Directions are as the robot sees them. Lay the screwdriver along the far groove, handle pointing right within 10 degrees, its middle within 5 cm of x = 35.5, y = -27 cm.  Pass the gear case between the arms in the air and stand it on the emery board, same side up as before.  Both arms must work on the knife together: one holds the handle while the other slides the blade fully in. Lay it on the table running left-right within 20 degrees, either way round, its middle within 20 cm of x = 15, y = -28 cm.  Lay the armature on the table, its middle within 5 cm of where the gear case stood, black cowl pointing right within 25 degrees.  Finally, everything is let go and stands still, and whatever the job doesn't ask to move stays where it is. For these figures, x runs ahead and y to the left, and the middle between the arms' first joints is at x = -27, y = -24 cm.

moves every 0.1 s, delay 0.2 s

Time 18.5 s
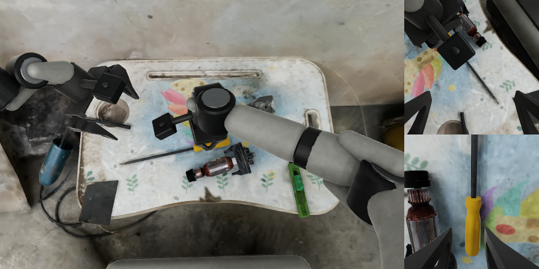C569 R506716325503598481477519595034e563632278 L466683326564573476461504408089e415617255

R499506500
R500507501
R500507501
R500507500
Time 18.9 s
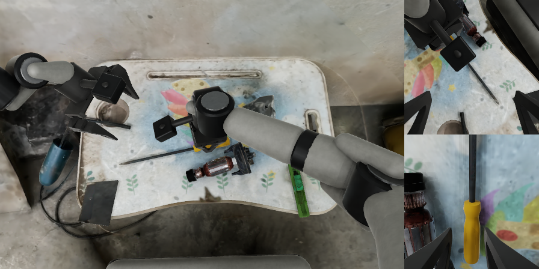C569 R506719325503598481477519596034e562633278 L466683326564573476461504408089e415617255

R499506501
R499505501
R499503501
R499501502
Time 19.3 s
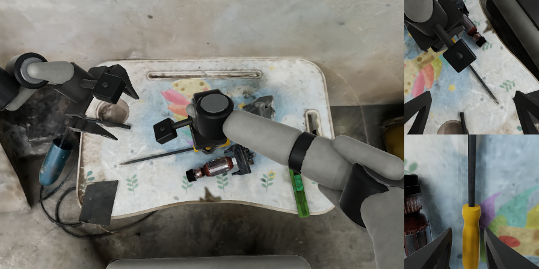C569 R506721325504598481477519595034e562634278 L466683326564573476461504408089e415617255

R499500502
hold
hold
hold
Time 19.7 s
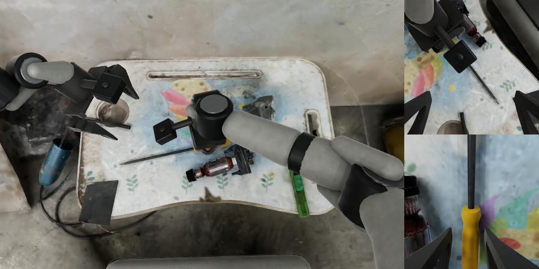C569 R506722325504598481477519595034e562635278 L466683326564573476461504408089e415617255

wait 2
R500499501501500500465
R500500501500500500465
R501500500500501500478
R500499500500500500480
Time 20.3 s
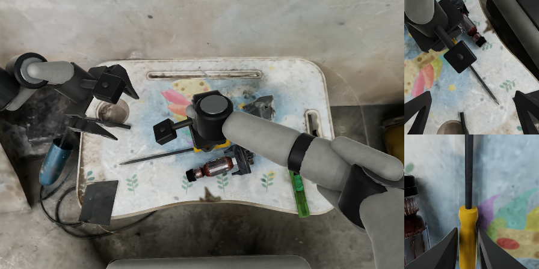C569 R506722325504598482477518596021e562635278 L466683326564573476461504408089e415617255

R501500500500500500480
R501500500500500500480
R503486507502501500490
R505473513504502500490
R510471525508504501490
R514476533510505502490
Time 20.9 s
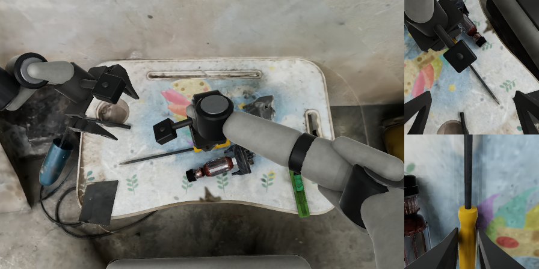C569 R506720326503599484477517596020e562634278 L466683326564573476461504408089e415617255

R515486530510504501490
R515492531510504501490
R513495533510504502490
R515496535510504501490
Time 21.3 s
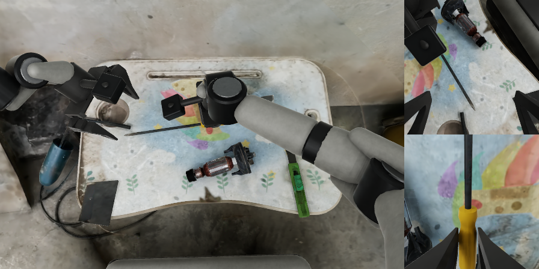C569 R510712338500600496483504598020e566631278 L466683326564573476461504408089e415617255

R515500533509503500490
R513502533510503501490
R510502531510503501490
R510505531510503501490
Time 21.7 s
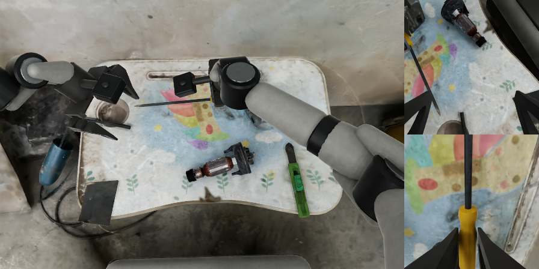C569 R516710352499599510488490599020e565631279 L466683326564573476461504408089e415617255

R510509532510503501490
R509510529509503501490
R503507515505502501490
R499508511504501501490
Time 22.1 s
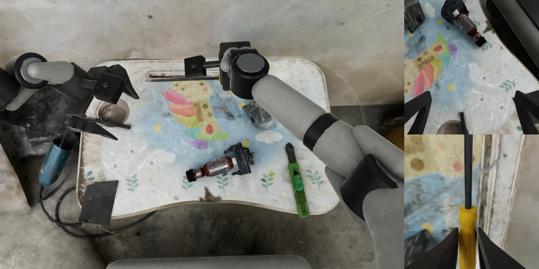C569 R522712366498597525494475597020e562634279 L466683326564573476461504408089e415617255

R500510513504501500490
R502511513504501500490
R500511509503501500490
R498508507503500501490
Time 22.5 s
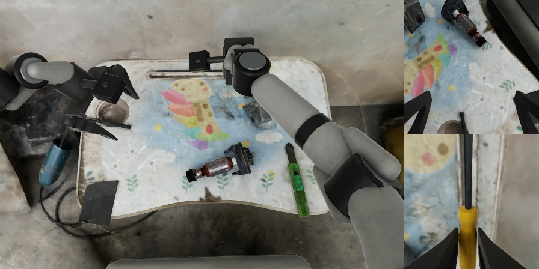C569 R524715372499595531497469595020e557635280 L466683326564573476461504408089e415617255

R497505505
R498505503
R499505502
R497505501
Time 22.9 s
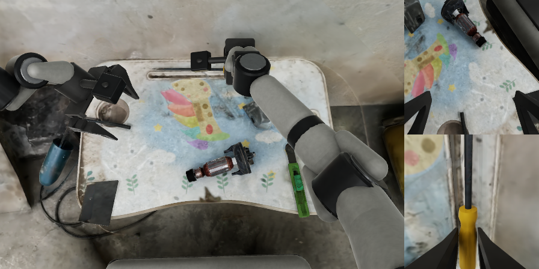C569 R524718374498594533498467594020e553636280 L466683326564573476461504408089e415617255

R496505500
R497505501
R498505501
R498503500
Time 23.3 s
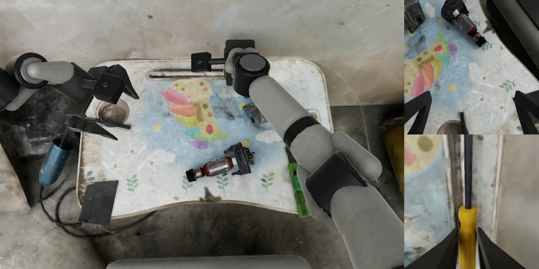C569 R524720375498594533498467594020e551637281 L466683326564573476461504408089e415617255

R496501500
R497499501
R497499501
hold
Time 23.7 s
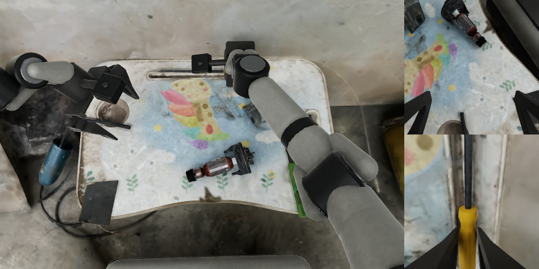C569 R524722375498594533498467594020e550637281 L466683326564573476461504408089e415617255

hold
R499499500501500500514
R499499500501500500511
R500500500501500499510
R502501499
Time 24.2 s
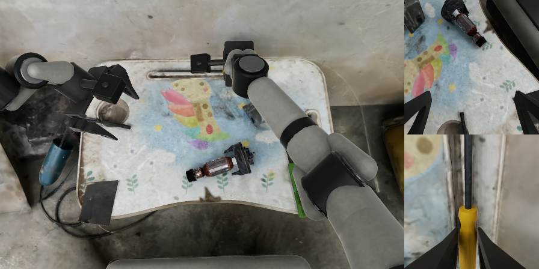C569 R524721375498594534498466594024e550637281 L466683326564573476461504408089e415617255

hold
hold
R501486496499497500500
R501472493499494499500
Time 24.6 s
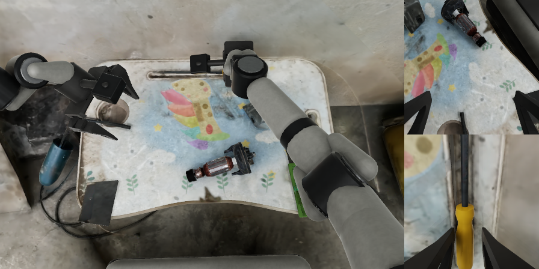C569 R524721375499594535497465594029e551637280 L466683326564573476461504408089e415617255

R508470492498489496500
R515474494498485494500
R512485489496482494500
R510488487496482494500
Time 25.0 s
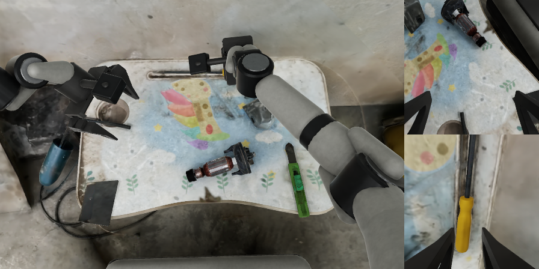C569 R523713372497594534485466593029e560634280 L466683326564573476461504408089e415617255

R509488488497483493500
R509487489498482493500
R508487489499482493500
R509489488499482493500
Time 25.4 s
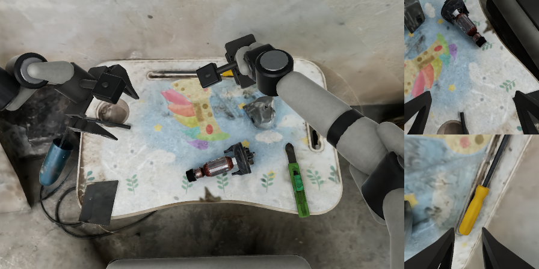C569 R526708367496595530460471587029e569628278 L466683326564573476461504408089e415617255

R511492487499482493500
R511492488500482493500
R511493487500482493500
R510494487501482493500
